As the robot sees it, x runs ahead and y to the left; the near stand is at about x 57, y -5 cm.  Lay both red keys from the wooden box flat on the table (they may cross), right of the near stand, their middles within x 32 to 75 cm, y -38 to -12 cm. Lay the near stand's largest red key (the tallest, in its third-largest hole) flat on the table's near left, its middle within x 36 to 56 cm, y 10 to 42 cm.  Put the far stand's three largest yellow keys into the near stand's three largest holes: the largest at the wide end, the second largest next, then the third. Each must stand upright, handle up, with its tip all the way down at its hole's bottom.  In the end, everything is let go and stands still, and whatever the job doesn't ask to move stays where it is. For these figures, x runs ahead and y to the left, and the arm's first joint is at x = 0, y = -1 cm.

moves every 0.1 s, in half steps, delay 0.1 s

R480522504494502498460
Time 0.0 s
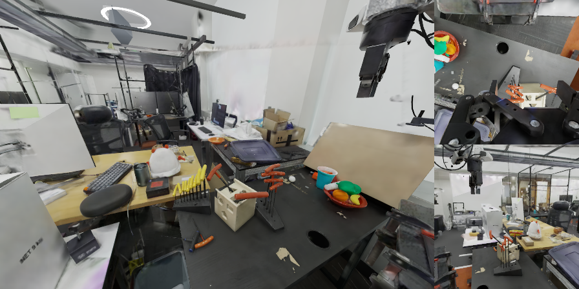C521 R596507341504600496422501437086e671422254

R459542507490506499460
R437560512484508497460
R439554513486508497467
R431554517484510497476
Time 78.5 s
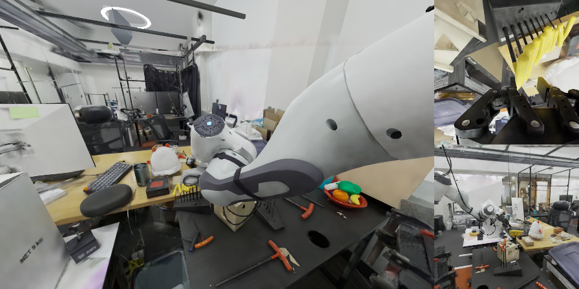C521 R485585381488575565401483502035e573494268

R501498496
R501498496
R501498496
R499514510
R497526520
R495532526
R492538531
R490540528
R487538525
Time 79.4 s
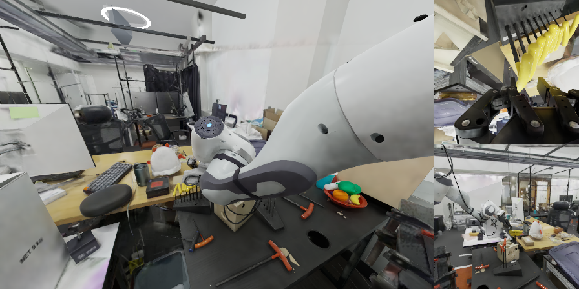C521 R486587384489576565401484503035e573495271

R485534518
R486530516
R487528514
R487528514
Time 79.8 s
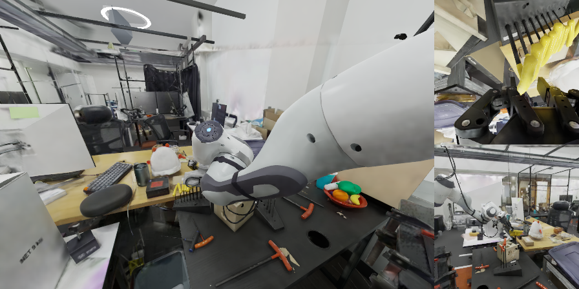C521 R485590387489575565401484502035e572498274

R489530515
R490526511
R491522508
R490518503
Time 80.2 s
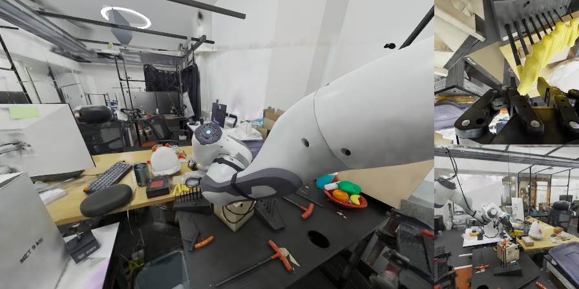C521 R485592389489575565401484502035e572500276

R491516501
R491514501
R495514503
R497510503
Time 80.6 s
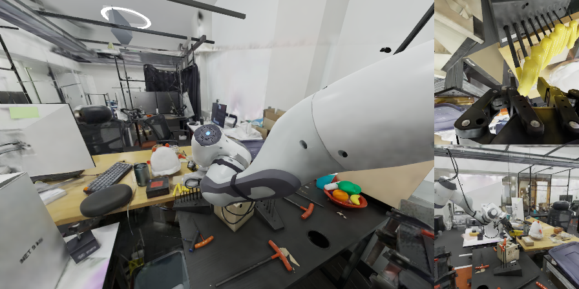C521 R484593389489576564401483502035e572501277

R497506503
hold
hold
hold
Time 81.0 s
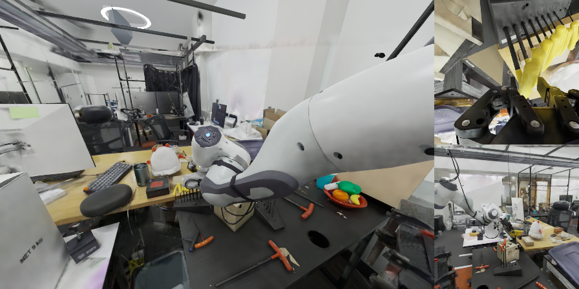C521 R484595389488576564401483502035e573502278

hold
hold
hold
R503498499501500498466
R503498499501500498466
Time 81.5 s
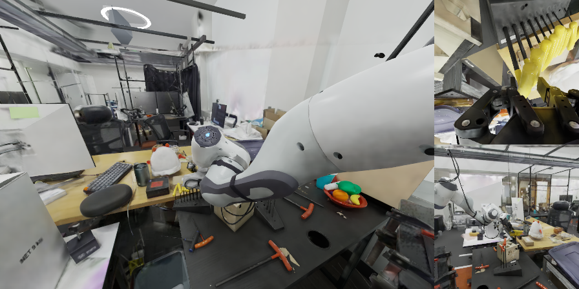C521 R483594389488576564401483502034e573502278

R503498499501500498469
R503498499500502500478
R503498499500502500481
R503498499500502500481
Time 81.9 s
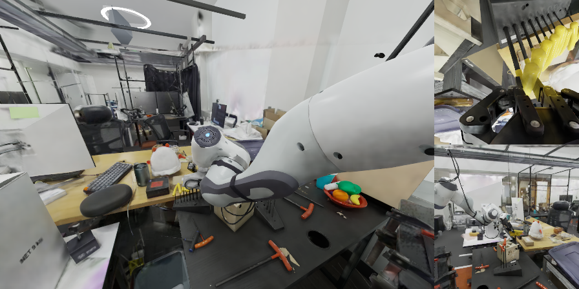C521 R483594389488576564401483502020e573502278

R503498499500502500481
hold
hold
hold
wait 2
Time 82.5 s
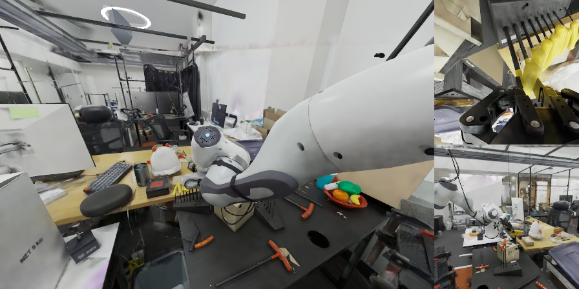C521 R483594389489576564401483503020e573502278

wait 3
R502492501
R502484501
R502478501
R501474503
R501470503
R502466501
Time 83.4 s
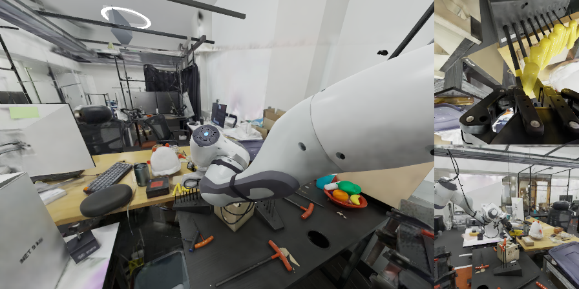C521 R483593389489575565401484503020e573502277

R504464501
R504462501
R504462501
R503464499
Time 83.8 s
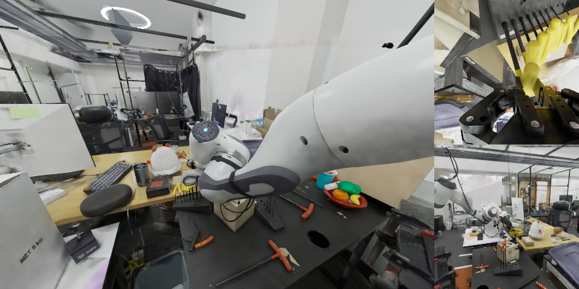C521 R483590389489575565402483503020e572500276

R503464499
R503464499
R503464499
R503464499
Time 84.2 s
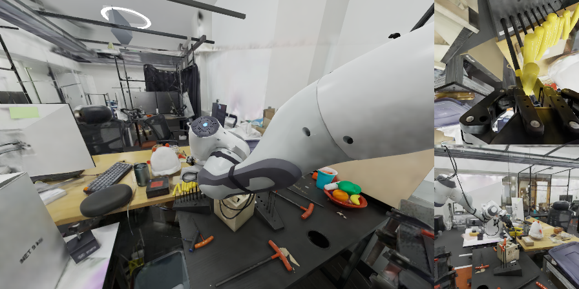C521 R483587389489575565402482504020e572498276

R503464499
R503464499
R503470499
R504476499499494497490
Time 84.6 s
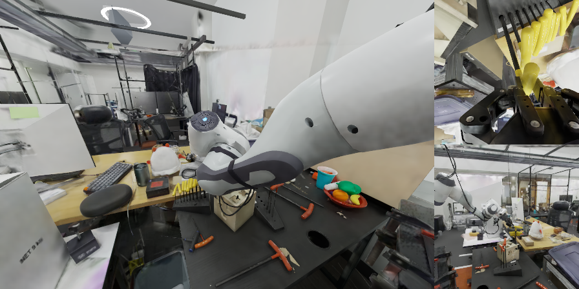C521 R483583389489575565402482504020e573496275

R504484499499494497490
R506486500
R504488499
R503488499
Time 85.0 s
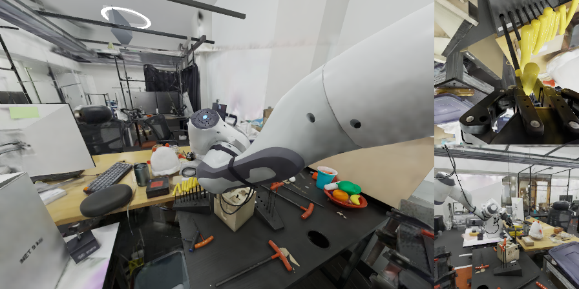C521 R483582389489575565402483504020e573495275

R500488500
R498492499
R497496497
R497502497
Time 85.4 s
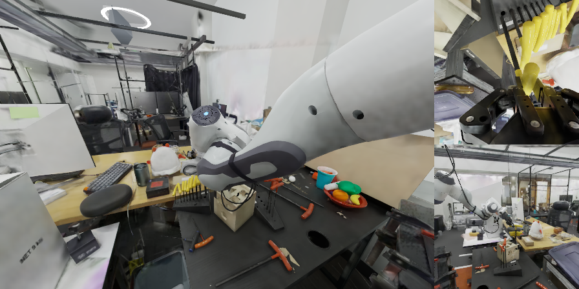C521 R484580389489575565401484502020e573493275

R497504497
R497504501
R499502504
R499502504
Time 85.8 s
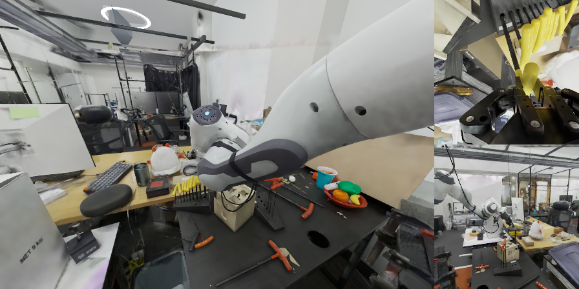C521 R483581389488576564401483502020e573492274

R499500504
R499500504
R499500504
R499500504
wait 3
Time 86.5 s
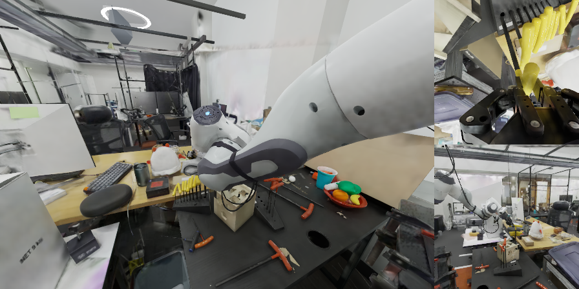C521 R484581389488576564401483502020e573492275

hold
R508458513499492497490
R522414529495486496490
R540388543490474492490
R558378547482464490490
R565406539479456489490
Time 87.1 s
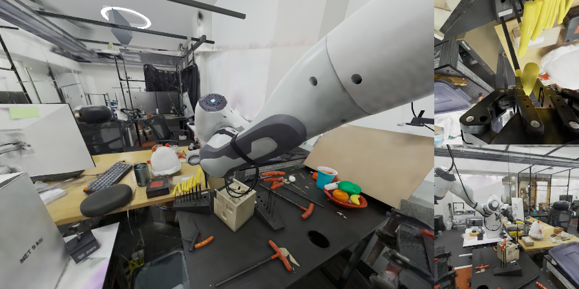C521 R485571395485576564401486493020e574485278

R567436527477452488490
R564464517477450486490
R561482512477448486490
R559490512480448485490
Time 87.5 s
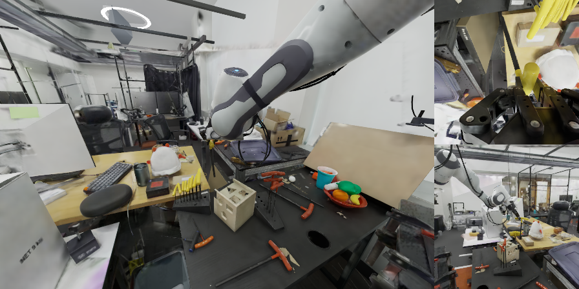C521 R493559403476582551405490471020e582466292

R560492516480448485490
R564494517480448485490
R566498516478450484490
R569502515478448484490
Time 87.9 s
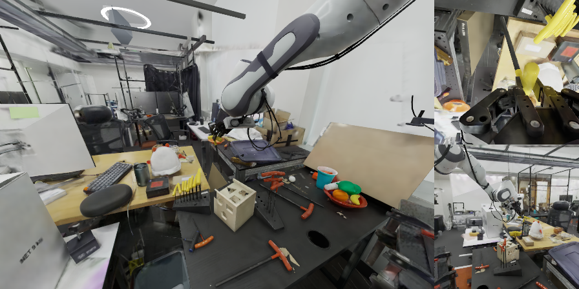C521 R500555409469587537416493447020e593457305

R570506513480448485490
R569512509480448489490
R570518505482448492490
R571526495480448497490
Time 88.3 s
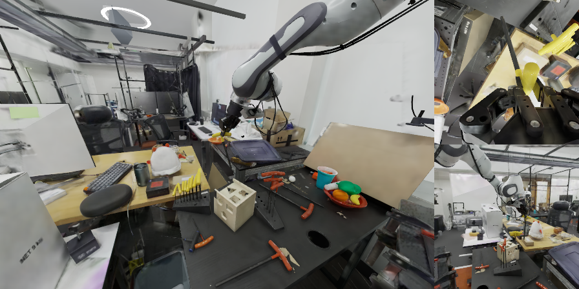C521 R510552413466591523433494426020e602452314

R573530489480448502490
R577534479481450506490
R581536473482450509490
R585542461483450513490
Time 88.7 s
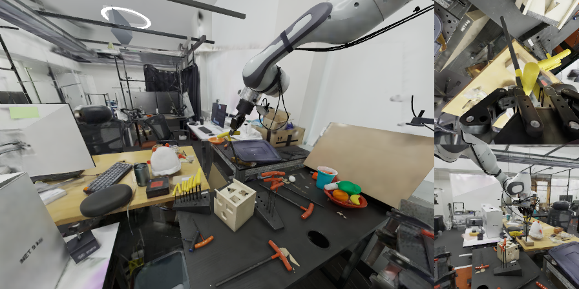C521 R520552415462592508456490411020e611450321

R589544450482450515490
R591544444483452518490
R591544442483452520490
R592542440483454520490
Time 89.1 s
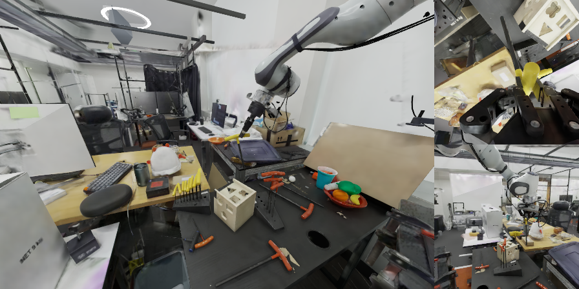C521 R532555413455589494484485402020e620448326

R591540442482454521490
R589538442482454521490
R587538443484454522490
R582546443484454522490
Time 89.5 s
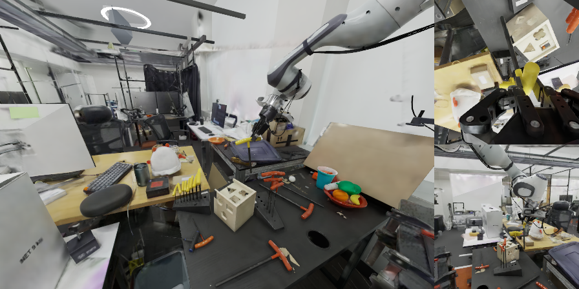C521 R545558408451584478512482402020e628448330

R578556444482456521490
R551552454483470518490
R535568459485478514490
R523576463486484510490
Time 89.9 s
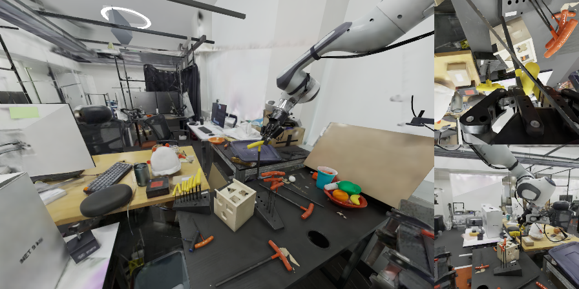C521 R557561404450579465535481408020e634449333

R517578463485488508490
R515572467485490506490
R512564472486494504490
R510558478487498502490
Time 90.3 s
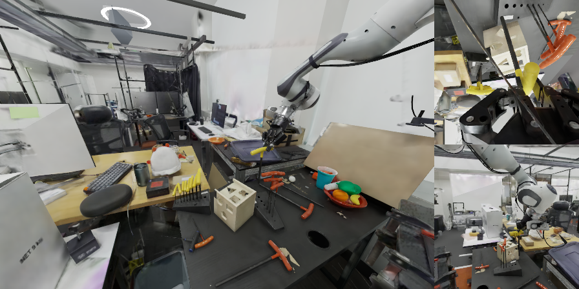C521 R559568401450577460543482412020e635452336

R506552481487500502490
R506550483487500500490
R506550483489500501490
R505550485489500501490
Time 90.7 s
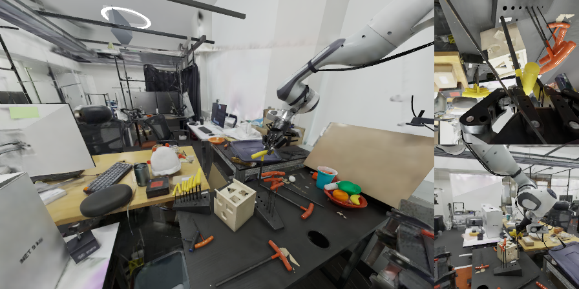C521 R560571399450576458545482413020e635453337

R505550485489502501490
R506548487489502501490
R506544489489504501490
R505540491490504499490
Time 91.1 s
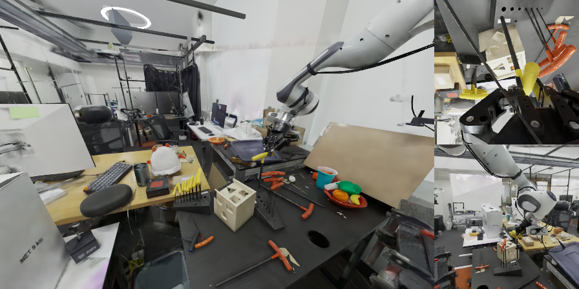C521 R560573398451576457547482413020e635454338

R503536492490504499490
R501534492490504499490
R503534491490504499490
R503534491490504499490
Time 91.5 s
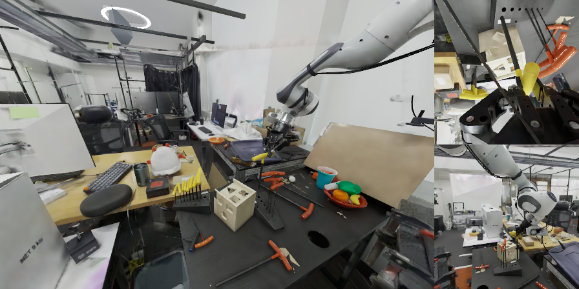C521 R561574398450576457547482413020e635455338

R503532491490504499490
R502522494492504499490
R501508498494504500490
R497496501
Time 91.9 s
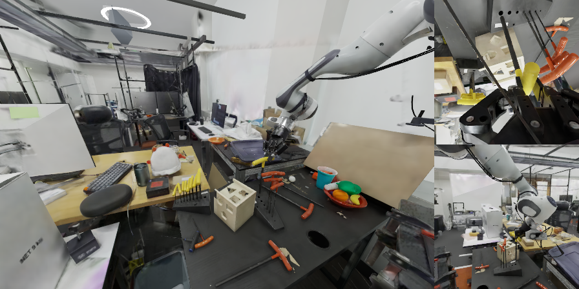C521 R561579397451574455546479414020e635458340

R497488501
R498488499
R501492498
R501496496
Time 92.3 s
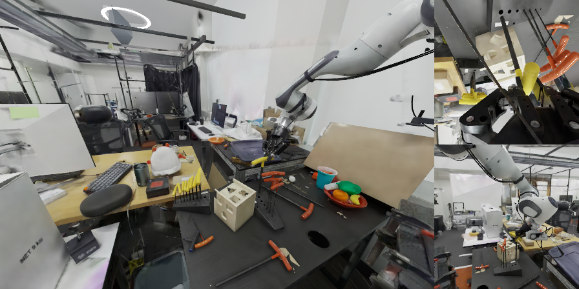C521 R561578398450574455545477414020e635459341

R502498494
R502498494
R502498494
R502498494
R502498494
R502498494
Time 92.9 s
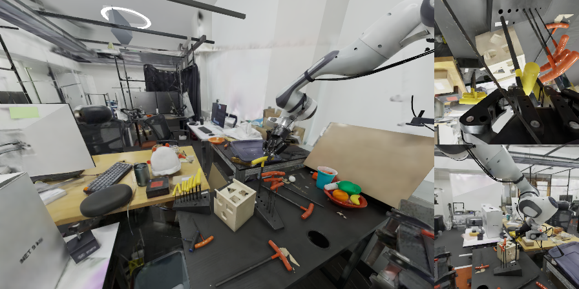C521 R561578398450573455545477414020e635459341

R502498494
R503498497
hold
hold
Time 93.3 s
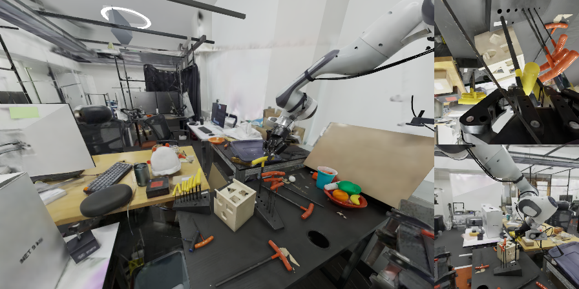C521 R561578397450574454545477414020e634458340

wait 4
R499506502
R499510502
R499512502
R499516504
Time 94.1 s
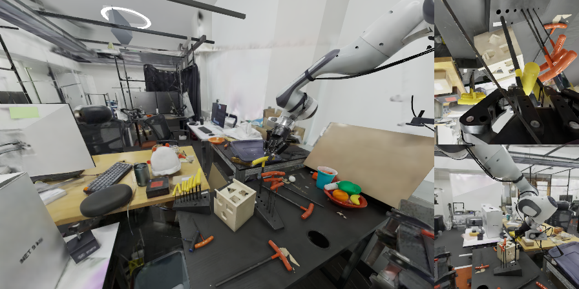C521 R561578397450574454545477414020e635458340

R498518506
R498520506
R496522507
R494526506
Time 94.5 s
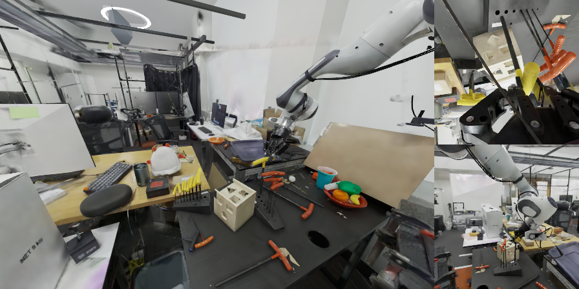C521 R562578396450574454545476414020e635458340

R494528506
R493530508
R493530508
R493528508
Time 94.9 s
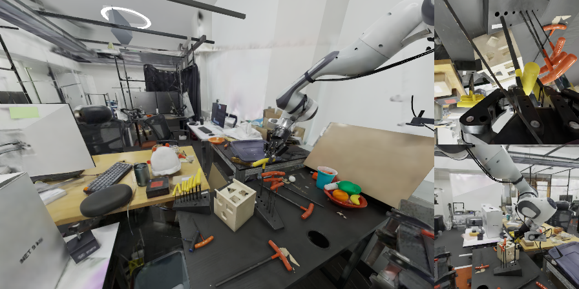C521 R562580396450574454544476414020e634458340

R492524510
R492520510
R490518509
R490518509
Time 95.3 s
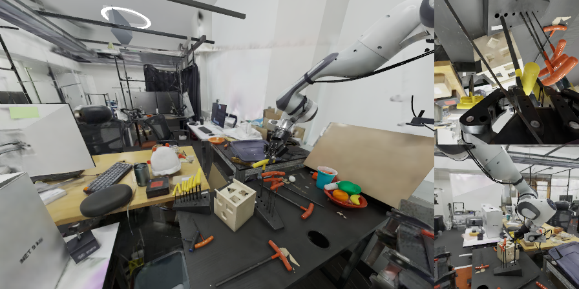C521 R562581396450574454544476414020e634459341

R492516510
R492516510
R492510510
R493506508
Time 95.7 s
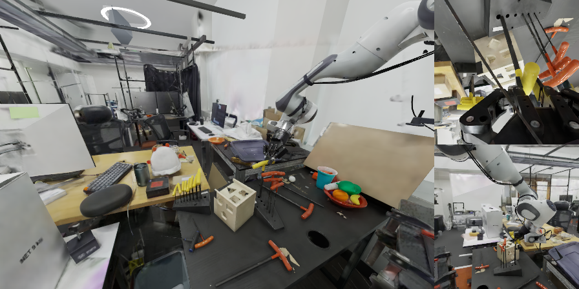C521 R562583396450574455545477414020e634460341

R494500506
R497498503
R497496501
R499496497
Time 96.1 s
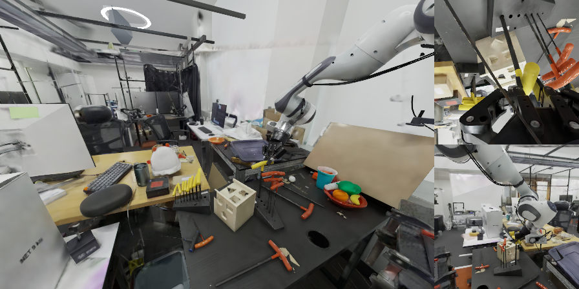C521 R561584397450574455545478413020e634461342

R499496497
R501498496
R501498496
R503498497
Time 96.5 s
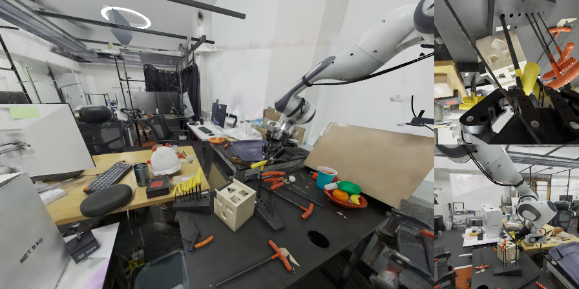C521 R560584397450574455545478413020e634461342

R503498497
R503498497
R503498497
R503500497
R503502497
R503504497
R504504495
R504506495
R503506497
R503506497
R503504497
R503504499
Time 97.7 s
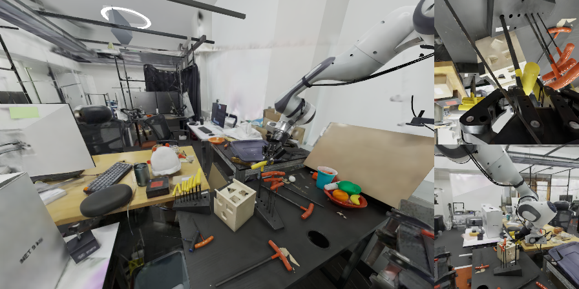C521 R561584397450574455545477414020e634461342

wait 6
R501502498
R500504500
R500506500
R502508501
R501506503
R501506503
R499506502
R499506502
R499506502
R499506502
R499506502
R500506500
R500504500
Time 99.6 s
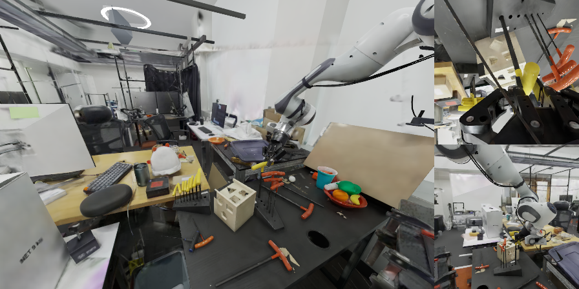C521 R561585397450573455545477414020e634462342

hold
hold
R499494502
R499494502
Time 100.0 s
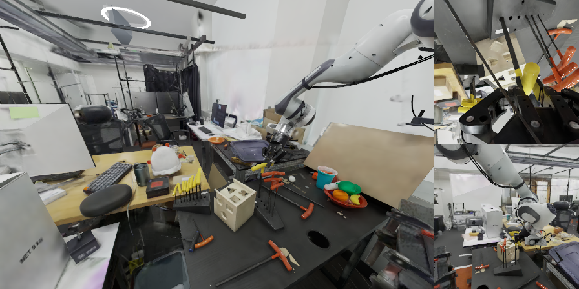C521 R561586397450574455545477414020e634463343

R499504502
R501514503
R501522503
R499532502
R499528504
R498528506
R497524508498500499490
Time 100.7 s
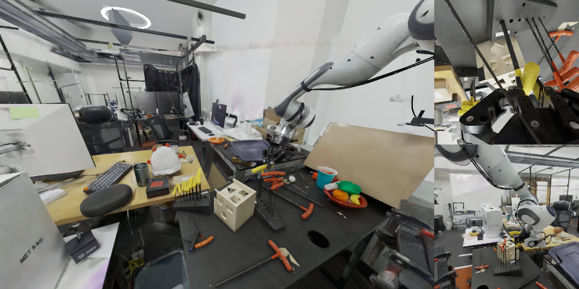C521 R561589396450574455545477413020e634464343

R497524508
R497524509
R497524509496500499490
R497524509
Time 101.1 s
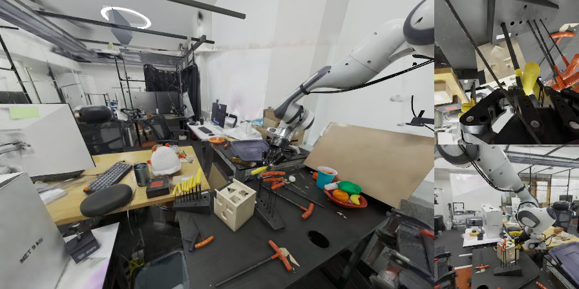C521 R561592397450573454544477413020e633466344

R497520509
R497514508
R498508506
R498504506
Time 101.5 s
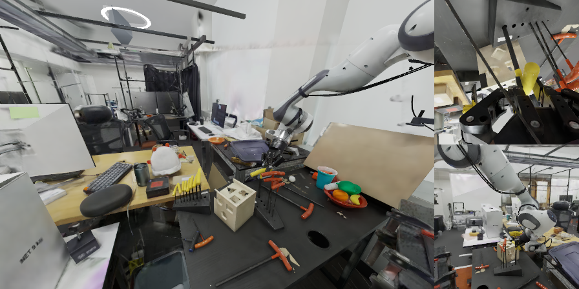C521 R561594397449573454544476413020e633469345

R499502504
R499502504
R499502504
hold
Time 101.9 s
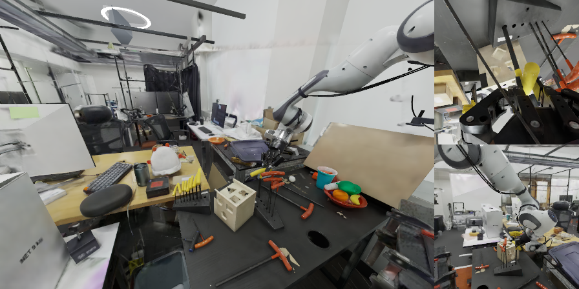C521 R561594398449573454545476414020e633469346

hold
hold
R503502499
R503502499
